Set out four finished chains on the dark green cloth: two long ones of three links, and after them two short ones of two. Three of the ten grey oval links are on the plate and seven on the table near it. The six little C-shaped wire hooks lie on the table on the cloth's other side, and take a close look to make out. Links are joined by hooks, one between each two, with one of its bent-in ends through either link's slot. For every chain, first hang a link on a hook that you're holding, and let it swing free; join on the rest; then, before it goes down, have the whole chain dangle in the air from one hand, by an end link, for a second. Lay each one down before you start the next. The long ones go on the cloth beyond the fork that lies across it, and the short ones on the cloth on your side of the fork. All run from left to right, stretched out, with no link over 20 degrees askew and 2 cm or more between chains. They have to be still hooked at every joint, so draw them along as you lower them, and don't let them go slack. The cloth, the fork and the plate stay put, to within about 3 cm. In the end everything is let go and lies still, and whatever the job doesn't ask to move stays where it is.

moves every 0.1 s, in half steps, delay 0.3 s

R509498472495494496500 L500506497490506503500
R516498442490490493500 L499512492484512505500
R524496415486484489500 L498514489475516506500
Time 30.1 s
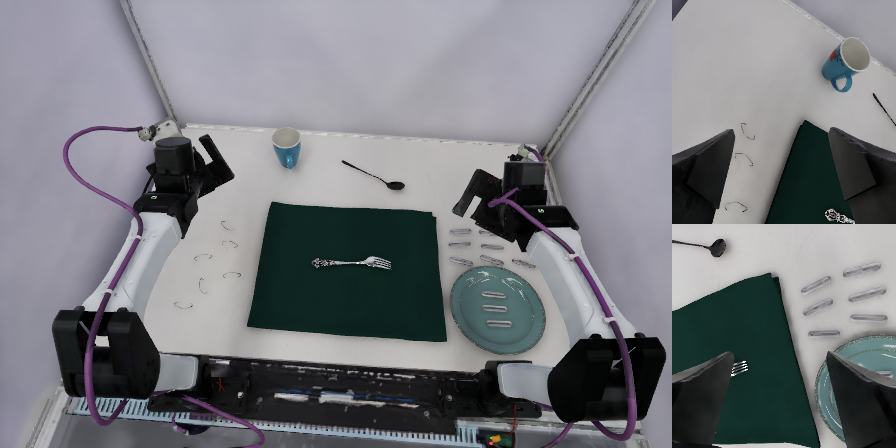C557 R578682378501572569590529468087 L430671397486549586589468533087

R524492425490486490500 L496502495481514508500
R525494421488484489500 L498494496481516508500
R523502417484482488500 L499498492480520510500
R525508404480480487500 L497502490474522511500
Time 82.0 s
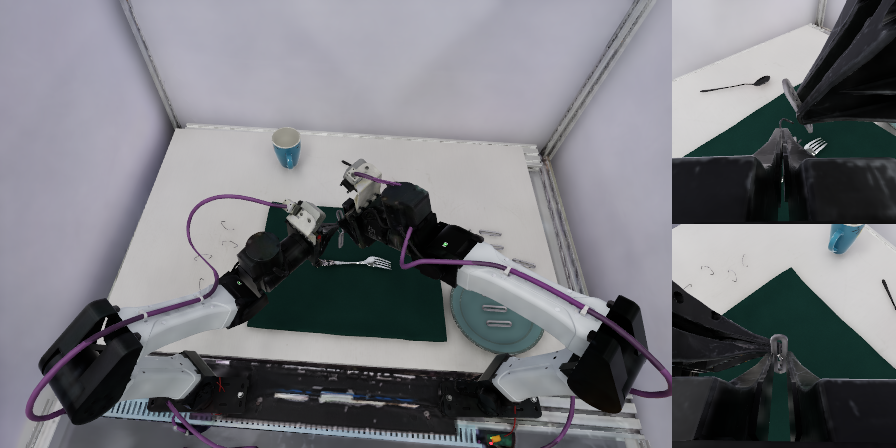C557 R504666365434540564569499572012 L502675367568503573573500432001

hold
R501502498 L498500499
R500504500
R499506502
R498508503
R498510503
R496512505
R491510508
R489508512
R488508513
R484506515
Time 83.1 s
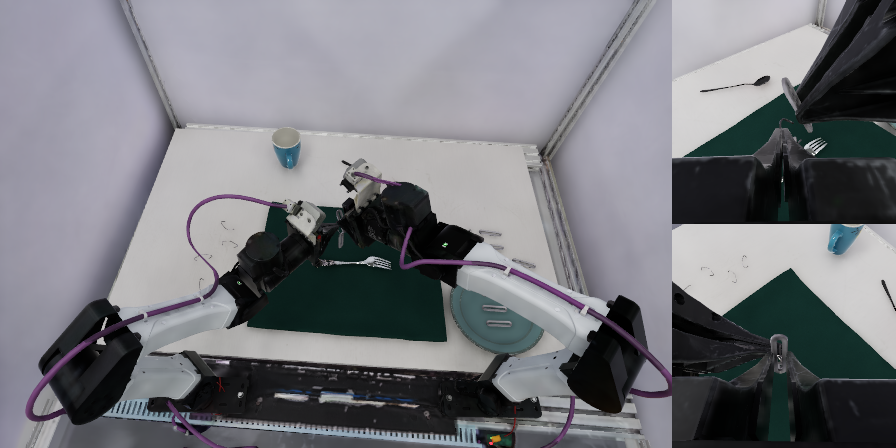C557 R504666365434540564569499572012 L502675367568503573573500432001

R485506516
R485508516
R489512512
R494512508
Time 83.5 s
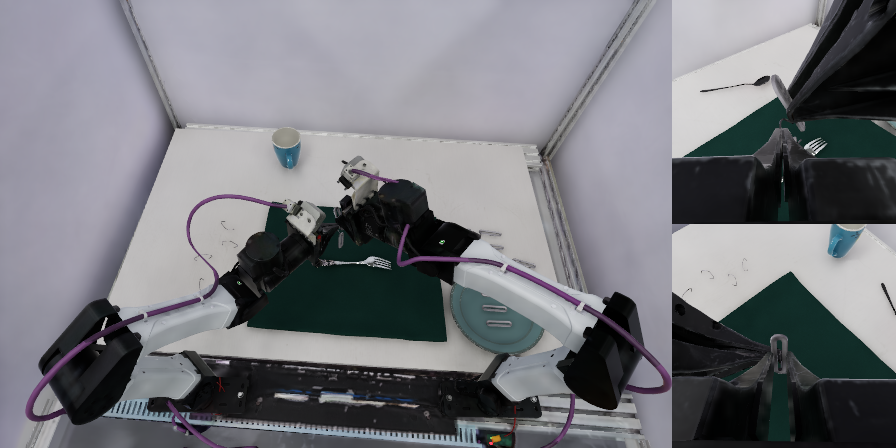C557 R502665367434539564569499572012 L502675367568503573573500432001

R495510506
R496510505
R496510505
R496510505
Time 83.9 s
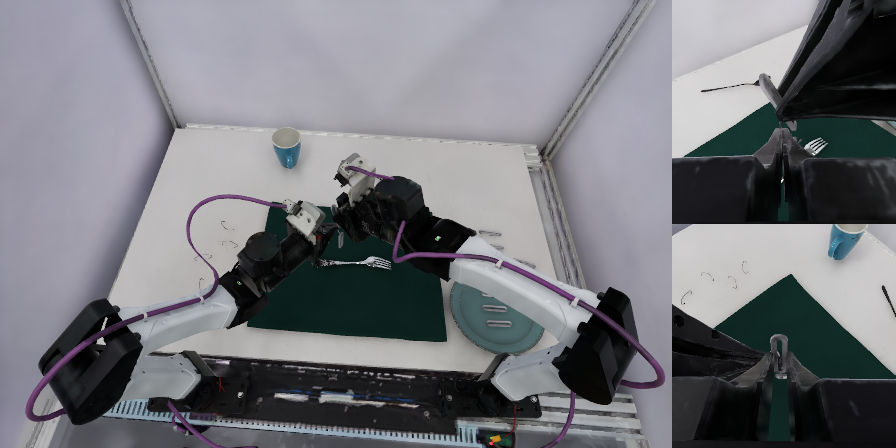C557 R501666367434540564569499572012 L502675367568503573573500432001

R496510505
R498506503
R499504502
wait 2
R499494502
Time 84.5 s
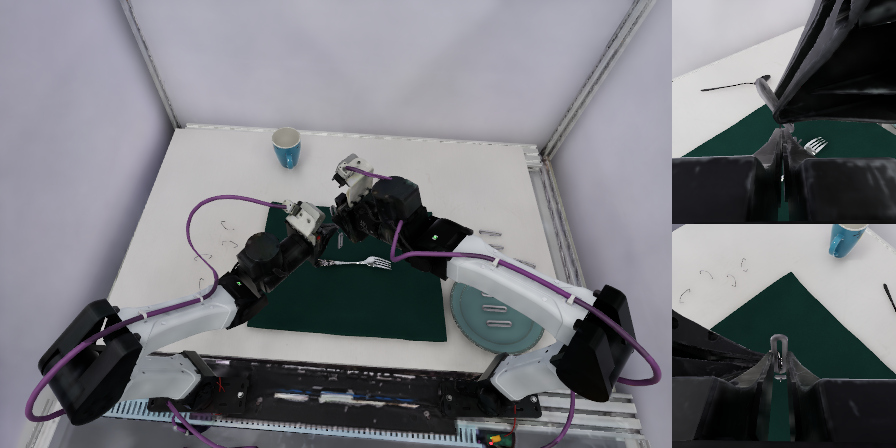C557 R500667368434541564569499572012 L501675367568503573573500432001

R498488503
R495482506
R492480507
R499490502
R500496500
R503496500 L501502498500502500510
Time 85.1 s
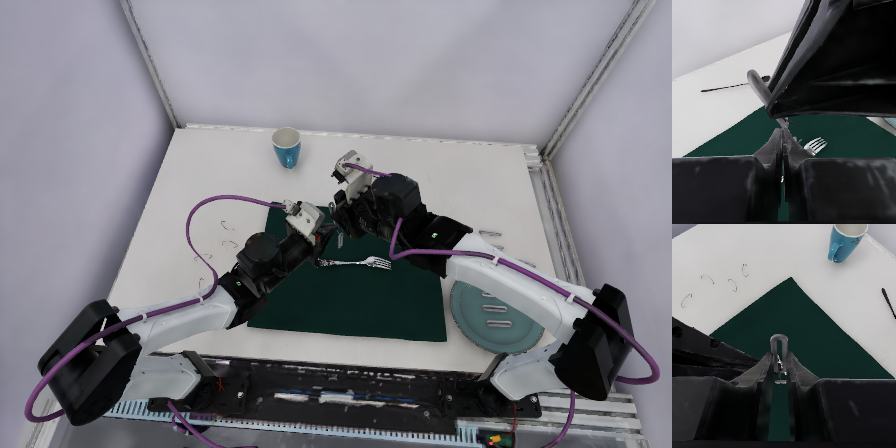C557 R499664369434539564569500572012 L501675367568503573573500432001

R503496500 L501502498500502500510
R503496500 L501502498500502500508
hold
hold
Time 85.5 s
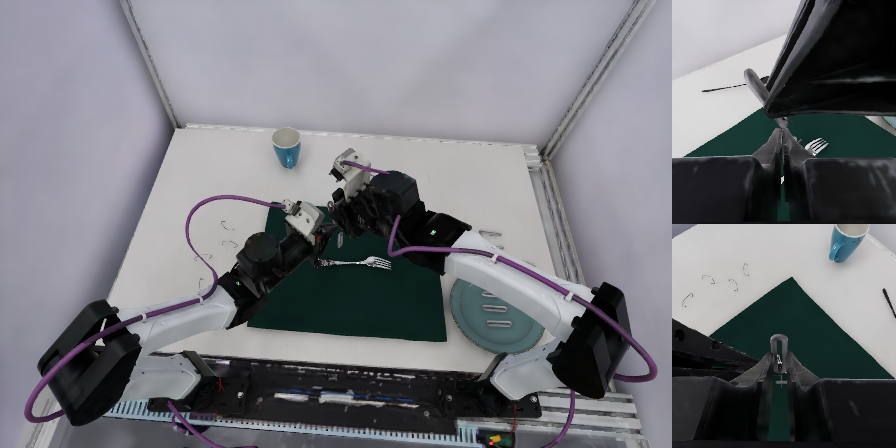C557 R499664369434540564569500572012 L501675367568503573573500432005

hold
R502502497 L490502493
R502502497 L482502484
R502502497 L475500473
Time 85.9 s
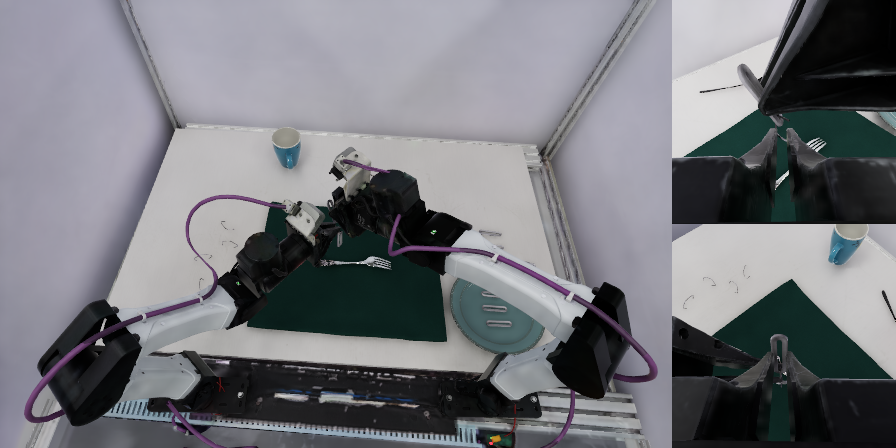C557 R499664369434540564569500572012 L502675366569503572572500431010

R502504497 L472496471
R501502498 L471502473498508513500
L468514476493516530500
L466526479490522543500
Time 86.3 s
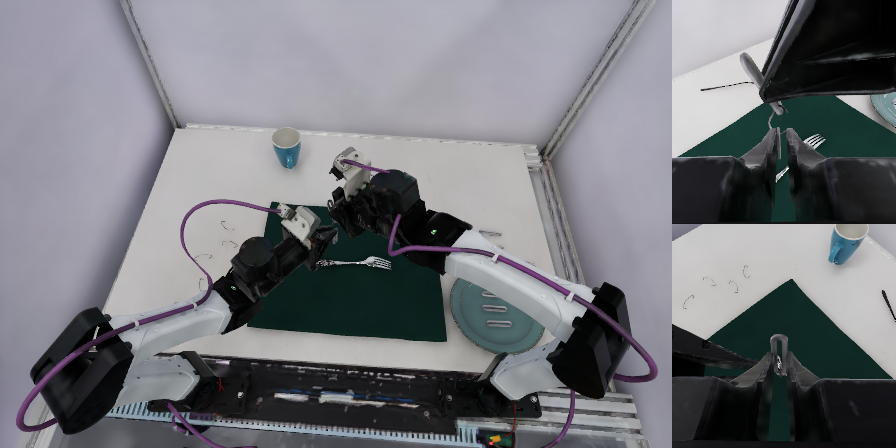C557 R499664369434540564569500572012 L499674363569501572572500431010

L465528483490528550500
L467526487493532552500
L463530489492536554500
L457538490492536554500
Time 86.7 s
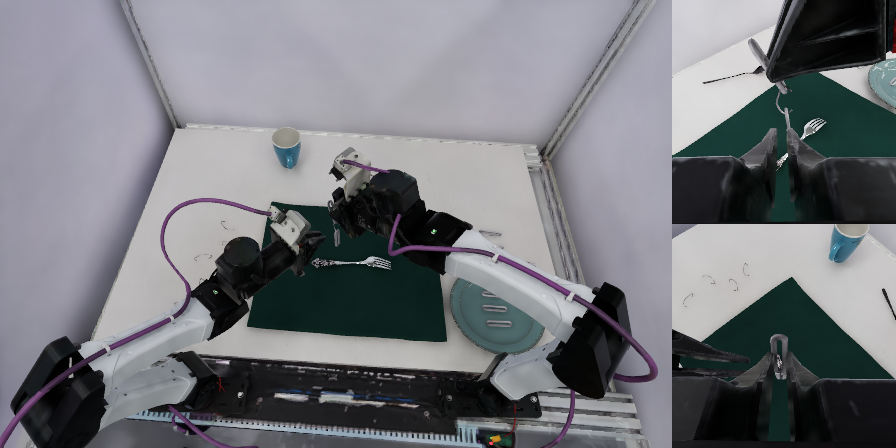C557 R499664369434540563569500572012 L493675360573512567567507426010

L454538491490538553500
L452544494490540553505
L451550498490540553505
L447554500489542552505
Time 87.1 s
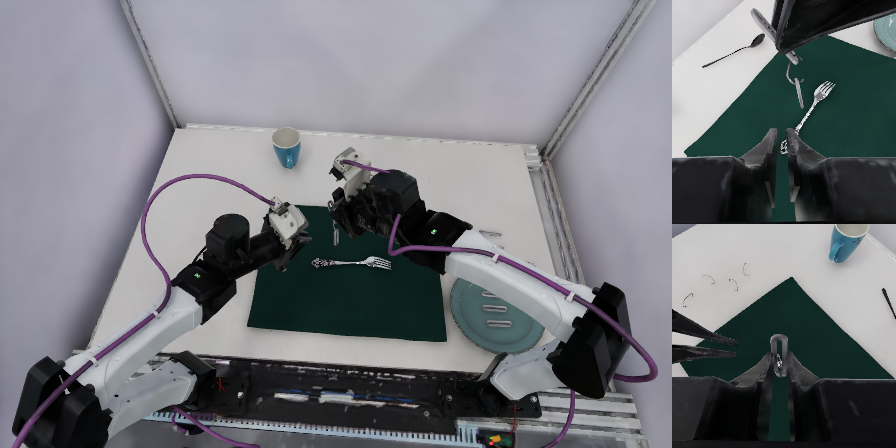C557 R499664369434541563569500572012 L485677361576531558554519418010

L446552502489542552500
L444550505490542550500
L441550505490542550500
L438552506491542548500
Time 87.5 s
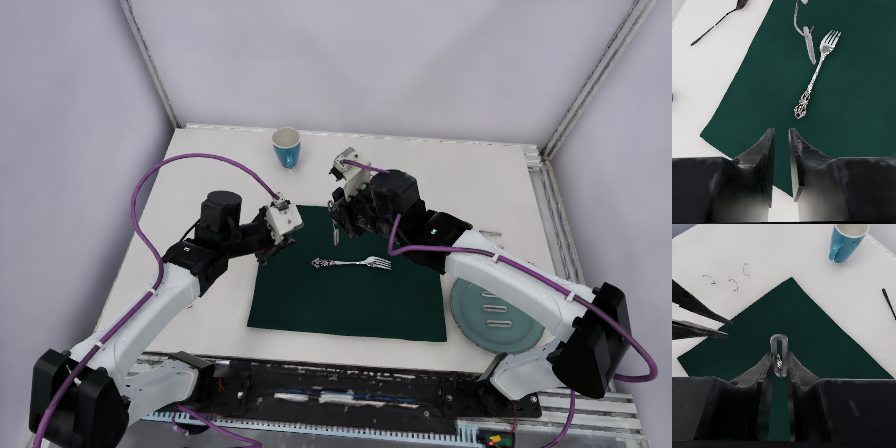C557 R499664369434540563569500572012 L477684364573552545537526411014

L436554509489542547500
L436554512489542547500
L434554515488540549500
L431554518490538550500
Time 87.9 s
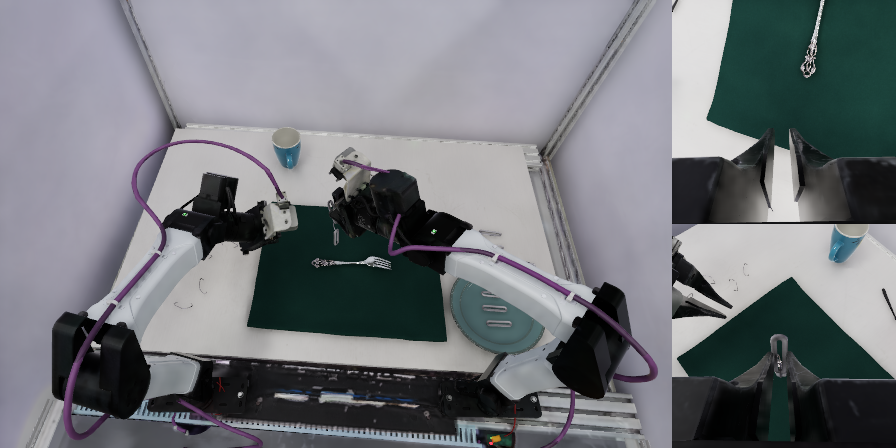C557 R499664369434540563569499572012 L469690368566567533518529406014

L428554519490538553500
L426556519490536553505
L424554520489536554505
L424554520489534554505
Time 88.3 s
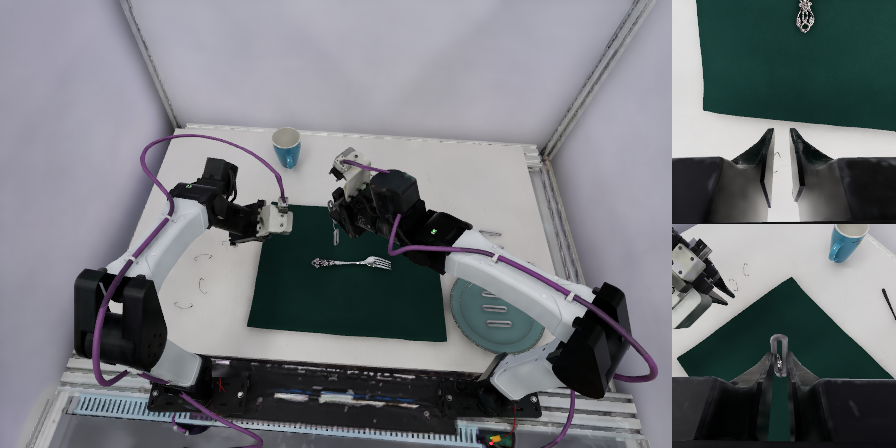C557 R499664369434540563569499572012 L459699374554582518493526404014

L426552522489534554500
L428552519489534554500
L428550519488534556500
L432548517488534556500
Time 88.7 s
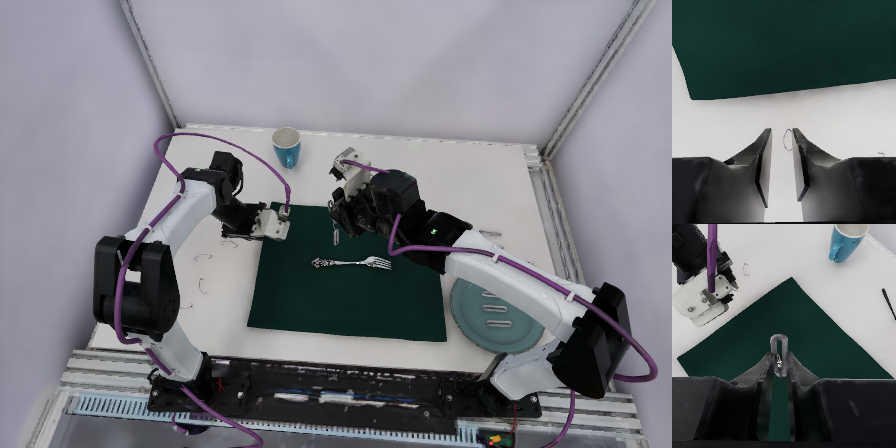C557 R499664369434540563569499572012 L451707379536593510473520406020

L438546516488534556500
L452530507489526542500
L465528503490518530505
L473526502493512520505
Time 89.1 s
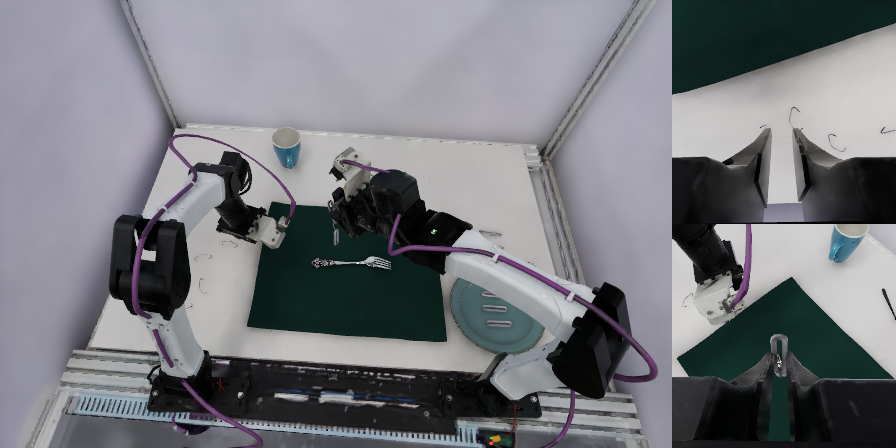C557 R499664369434540563569499572012 L442715384514599504457510410020

L476528505494510515500
L478532503493508512500
L478532499492506511500
L481530496490506510500
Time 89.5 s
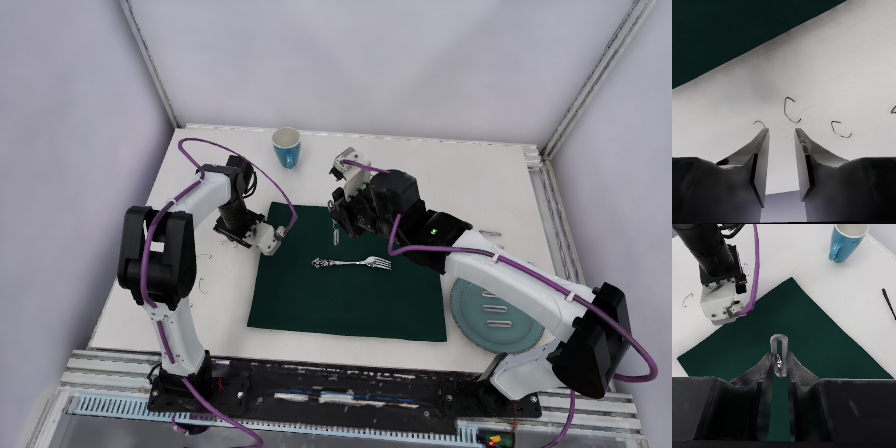C557 R499664369434540563569499572012 L439718385505600502451504413024

L479530492488504509500
L478530489488504509500
L478530489488502509500
L478526489488502509500
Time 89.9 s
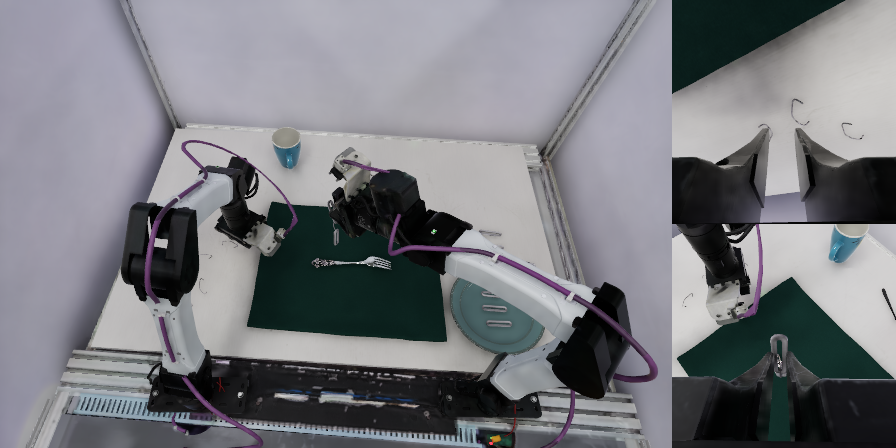C557 R499664369434540563569499572012 L438721387503600503448504415024

L480524483488502509500
L482520481488502509500
L483516482490502507500
L483516480488502506500
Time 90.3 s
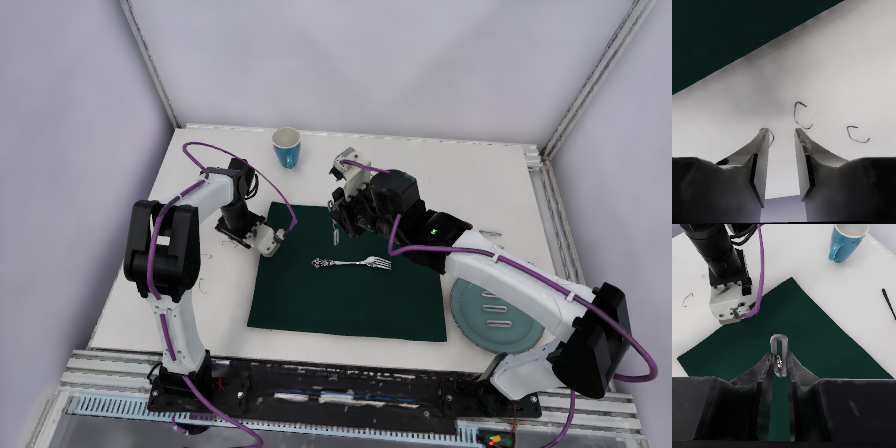C557 R499664369434540563569499572012 L438724388503600503448504415024

L484516478488502506500
L486514479488500506500
L490512480491500506500
L495506484492500504500
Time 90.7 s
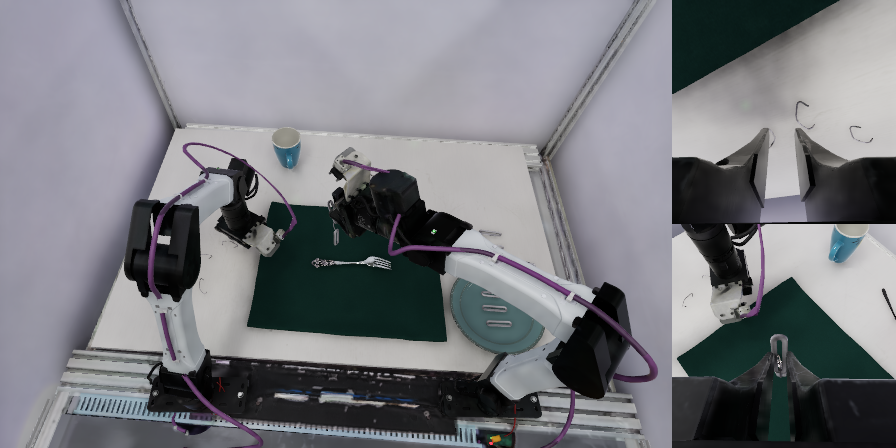C557 R499664369434540563569499572012 L437724389502600503447504415024

L497502488
L499498494
hold
hold
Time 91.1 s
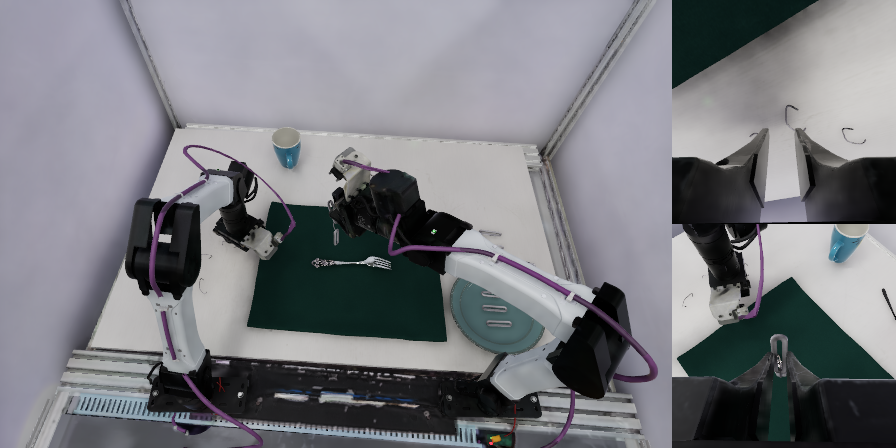C557 R499664369434540563569499572012 L435725387499600499447499415024

L503498502
L502498504
L502498504
L502498504
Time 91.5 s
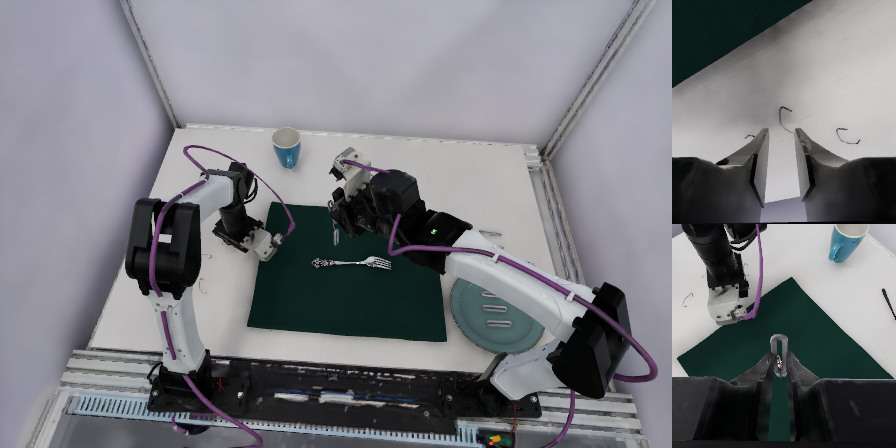C557 R499664369434540563569499572012 L435726386499600498447498415024

L502498504
L502498504
L502498504
L502498504
L502498504
L502498504
L501498506
L499498504
L499498504
L501504506
L502510504
L501512506
L501514506
L500514503
L500516500
L498516499
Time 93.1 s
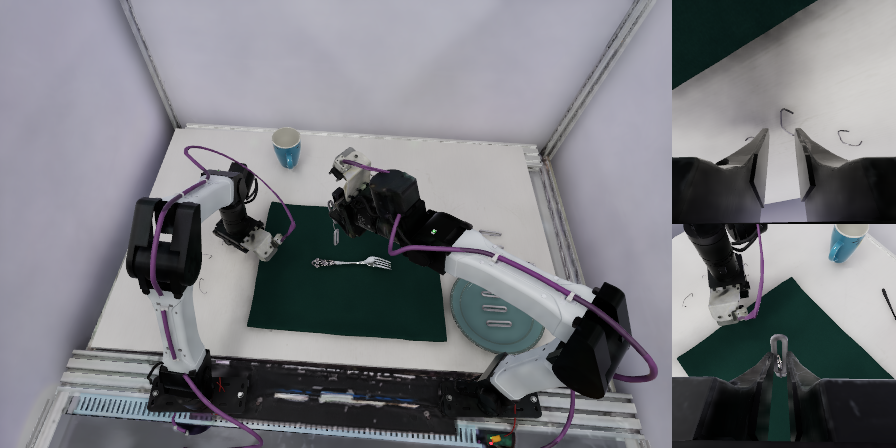C557 R499664369434540563569499572012 L435726386499600498447498415024

L500518497
L499520494
L500520490
L498516489
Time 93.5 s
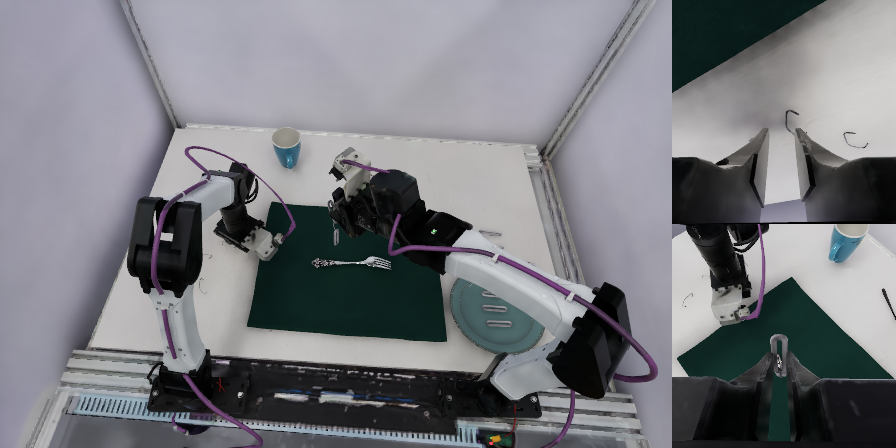C557 R499664369434540563569499572012 L435727387499600500447499415024

L498514489
L497512488
L497512488
L497512488
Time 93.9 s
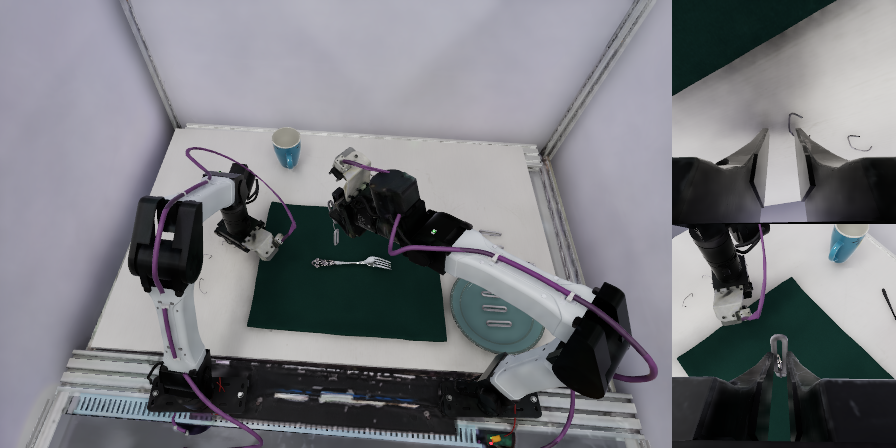C557 R499664369434540563569499572012 L435728388499600500447500415024

L498510489
L499506494
hold
hold
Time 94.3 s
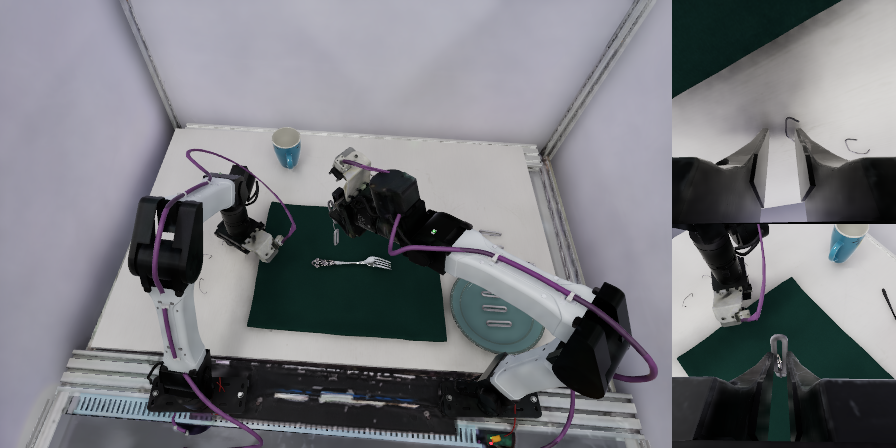C557 R499664369434540563569499572012 L435729387499600499447499415024

L500502497500500500494
L500502497500500500494
L500502497498500499488
L501502496498500499489
L501502496498500499491
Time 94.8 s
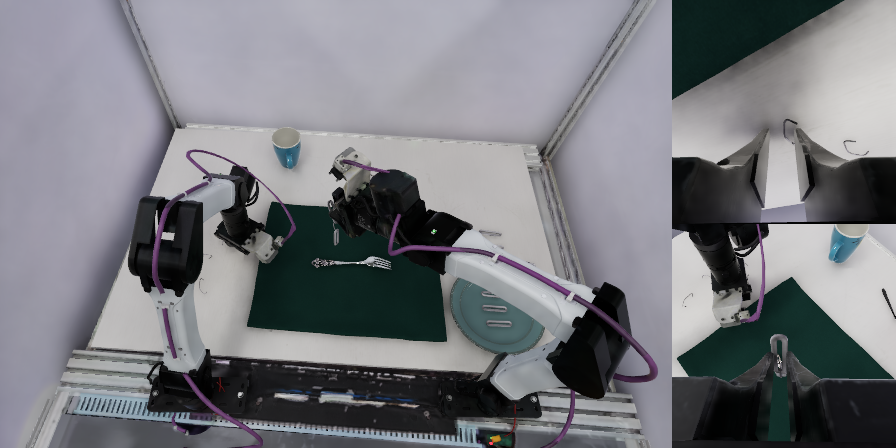C557 R499664369434540563569499572012 L435729387499600499447499415020

L502502497498500499494
L504502498500500497495
L504502498500500497495
L506502499
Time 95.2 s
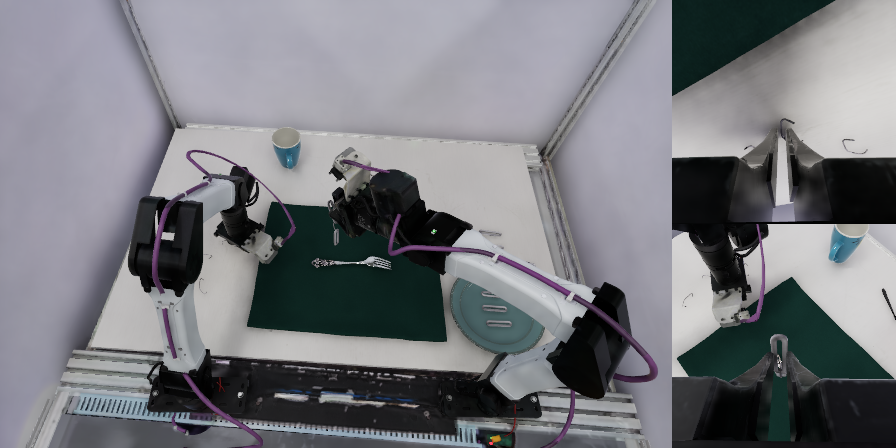C557 R499664369434540563569499572012 L435729386498600499447498415006

L506502499
L506502499
L506502499500500497504
L506502499
L506502499
L506502499
L506502499
L506502499
L504502501
L503502500
L504488501
L506474499
R501504498502500501500 L510460500502492484500
R502506497 L512446501506482469500
R506512495504500505500 L520430497505474456500
R510520493504500505500 L528416496509470449500
R514528488505500506500 L539408495511468446500
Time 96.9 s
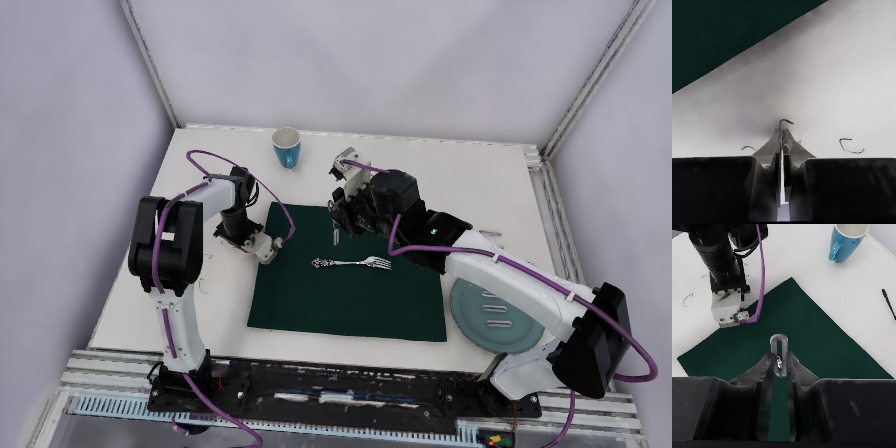C557 R499664369434540564569499572012 L435729386499600498448497415001

R512522487508498509500 L550408493512468444500
R514518485512498511500 L556410485511468443500
R514516485512498514500 L559418475508468443500
R514516485514498515500 L565420471505468444500
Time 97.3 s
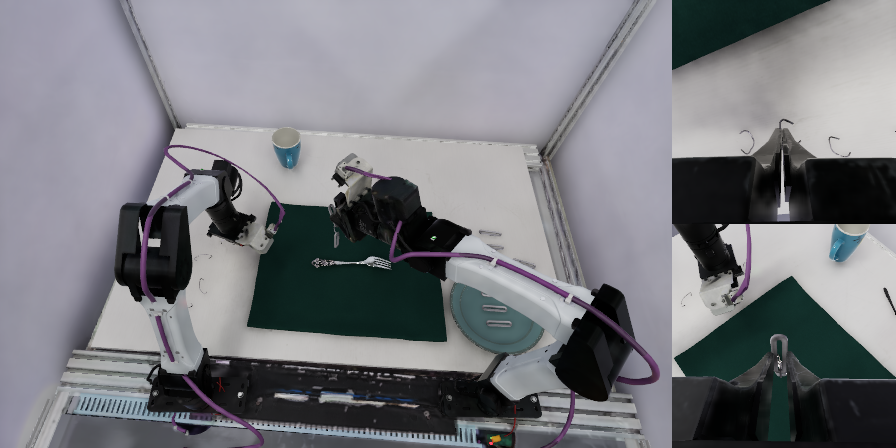C557 R500668368433538564569500572012 L437721385521598503462511408001

R512518487515498516500 L569418475508468443500
R514520485515498516500 L574416478509466442500
R514518485517498518500 L577414478512466441500
R514516485517498518500 L579412482513466440500
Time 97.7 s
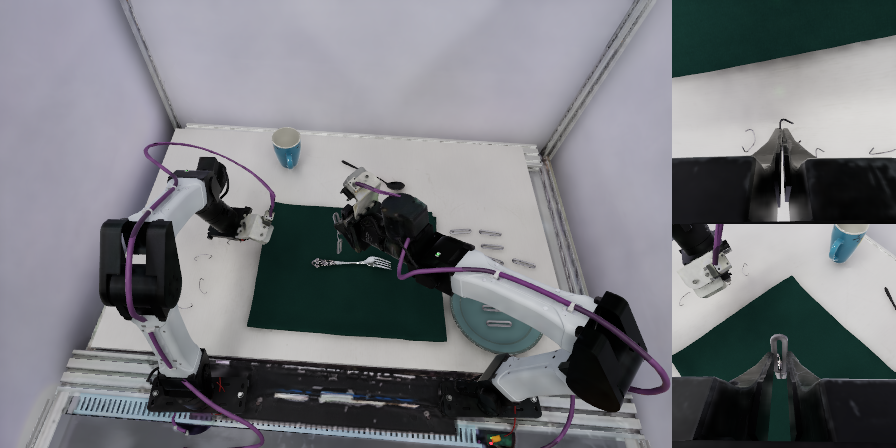C557 R502671366432533566569500572012 L442714380538592508477518404001

R514514485517498518500 L584410486513466440500
R514514485517498518500 L587410488513468440500
R514514485517498518500 L592408487513470440500
R514514485518498516500 L595408487516470439500
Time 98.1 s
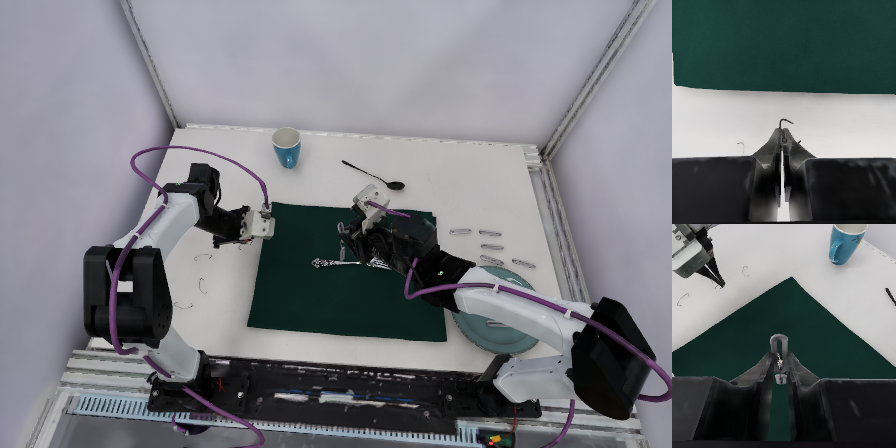C557 R504677364430525567569500572012 L450707374555582518499522403001

R514512485518498516500 L596406490516470439500
R511508486518498516500 L593404493517470438500
R511508486516498515500 L592402497517470438500
R510510487513498512500 L591402499517470438500
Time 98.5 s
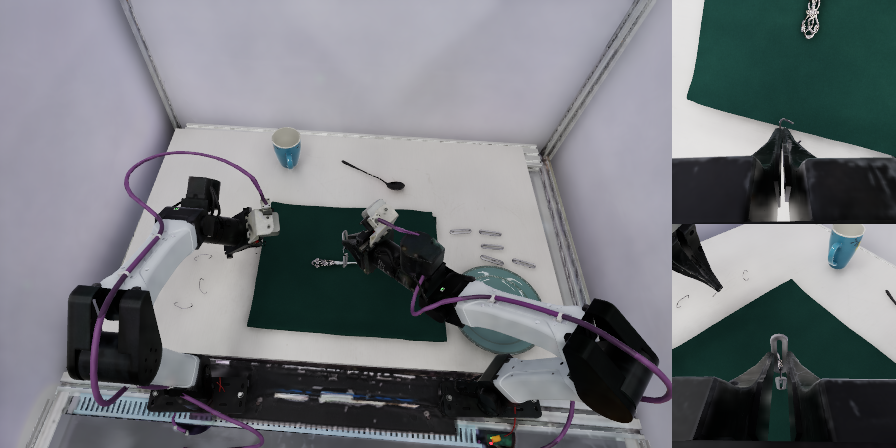C557 R507681362429517568569500572012 L460700369567568531520523405001

R510516490512498511500 L587400501519468439500
R507520490507498508500 L582400507520466440500
R507520490506498505500 L573400513520462440500
R502514494 L568400519520460440500
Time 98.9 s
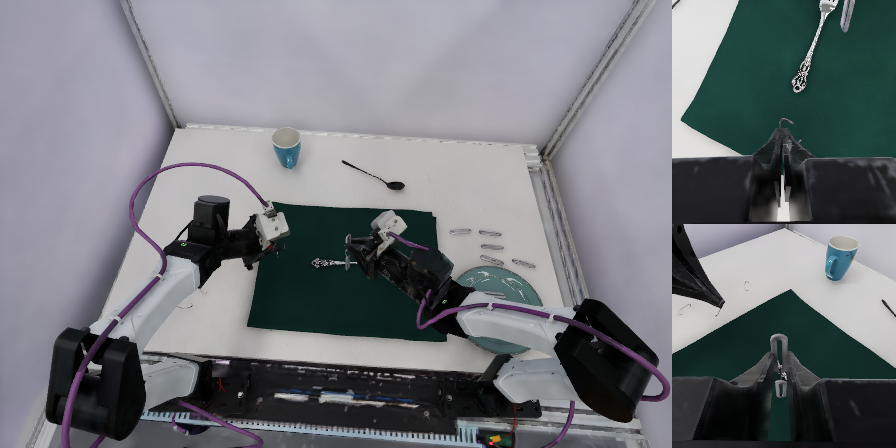C557 R508682361428506569569500572012 L474694363576548543540518410001

R497512498 L564398521521458438500
R494516501 L559396525523458437500
R493518502 L555394527524456435500
R493514502 L547398533523462447500
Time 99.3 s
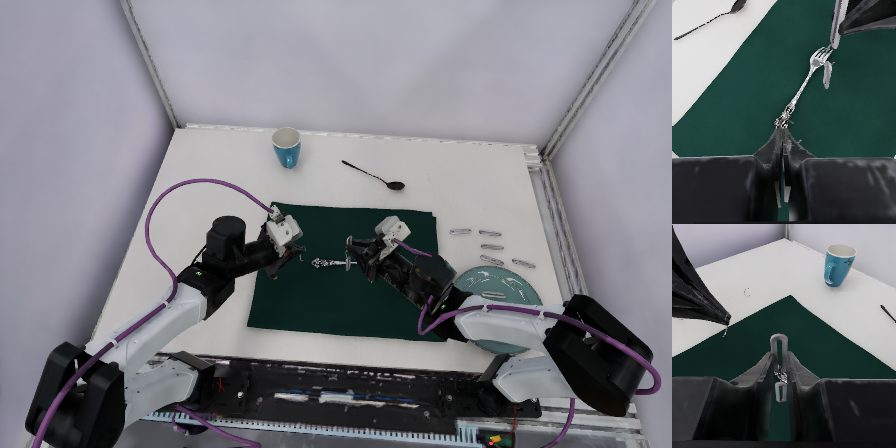C557 R508682360428502570570500572012 L484691361577534554553511416001

R493508502 L540406540519470459500
R494502501 L530414540517478468500
R496498502 L525416537518484473500
R493498502 L529410532519488474500
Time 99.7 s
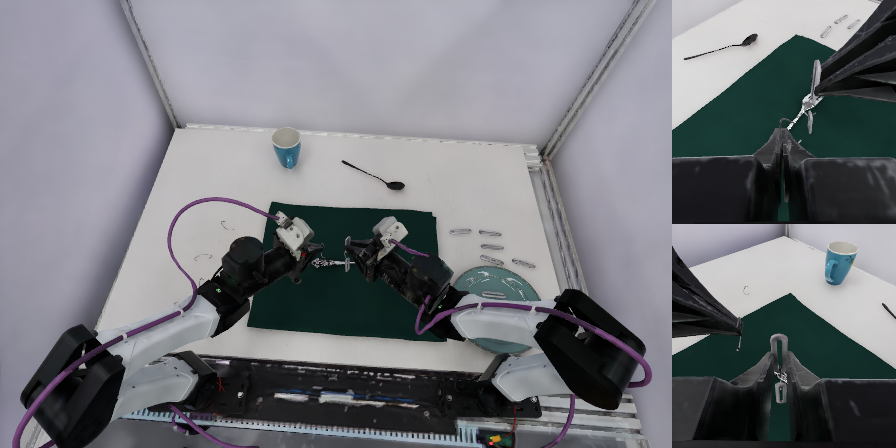C557 R508685361428503569570500572012 L495686361573517566566503425001

R493498502 L531406529521492476500
R493500502 L531406526520494477500
R494500501 L529410525518494479500
R494498501 L530414523517494478500
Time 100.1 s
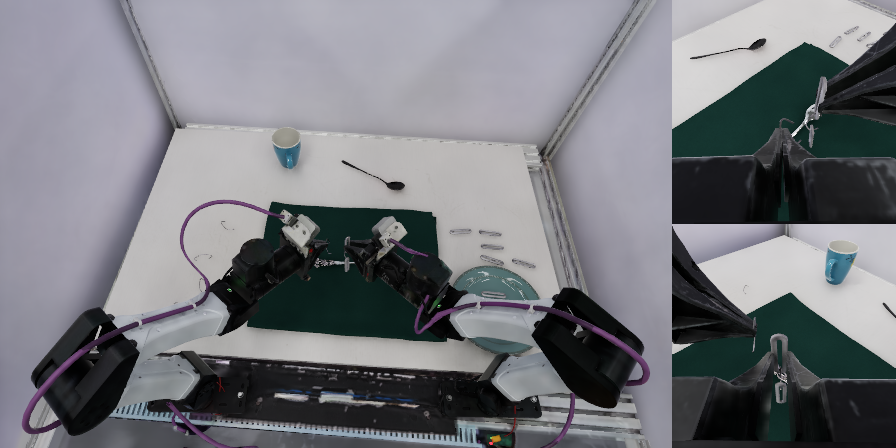C557 R507685361428503569570500572012 L497686363570515570571501429001

R494498501 L527416521517496478500
R494498501 L521420518516496479500
R496500499 L515420516517496480500
L515418516517496480500
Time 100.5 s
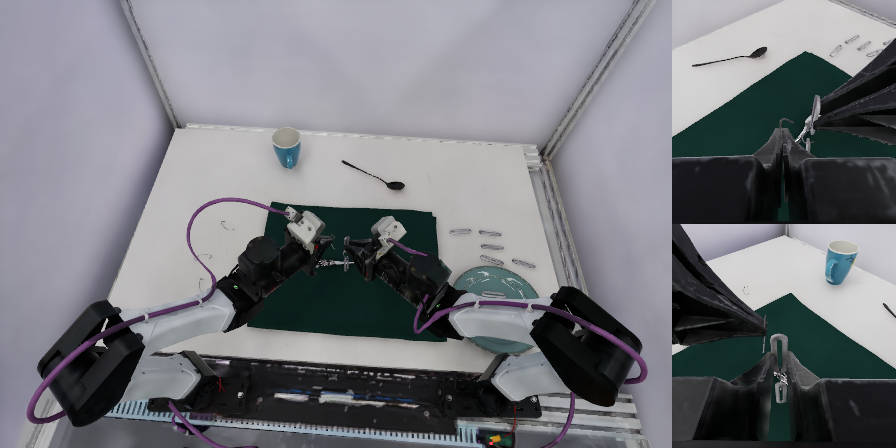C557 R507685362428503569570500572012 L499685365569514571571501430001

L516420515517498480500
L516420515517498480500
L513428512516498482500
L508452506510498487500
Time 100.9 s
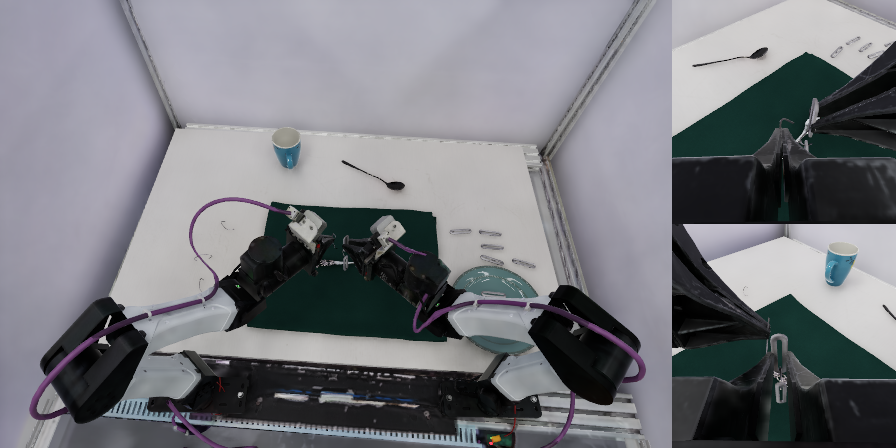C557 R507684362428503569569499572012 L500684365569514571572501431001

L502480501505500494500
L500494500
hold
hold
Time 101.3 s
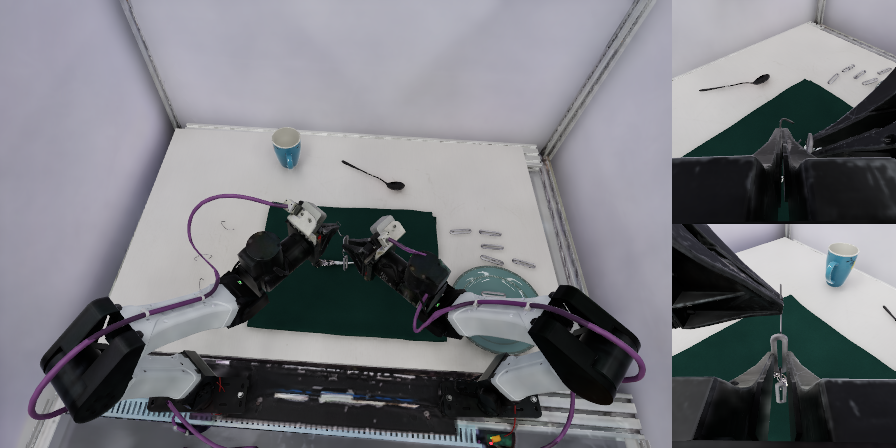C557 R507684362428503569569499572012 L502675367569503572573500431001

L498504499
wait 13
L497504498
L497504498
L498504496
L498508496
L500510497
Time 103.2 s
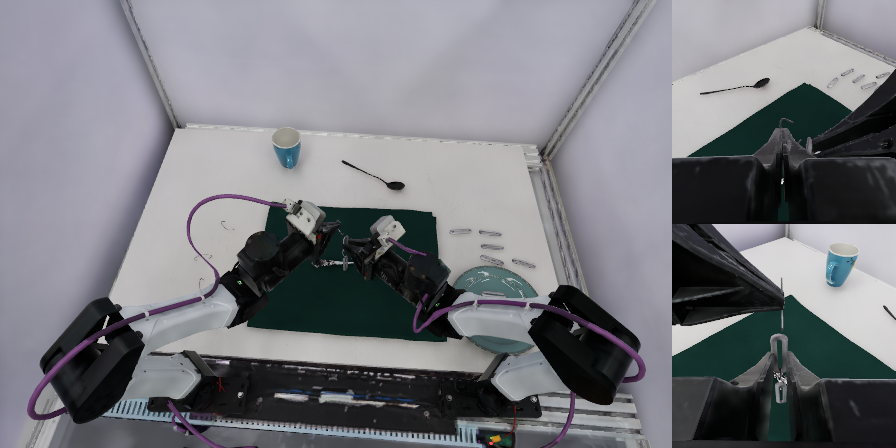C557 R507684362428503569569499572012 L502674367569501573573500431001

L498512499
L498512499
L498510499
L500510497
L498508499
L500506500
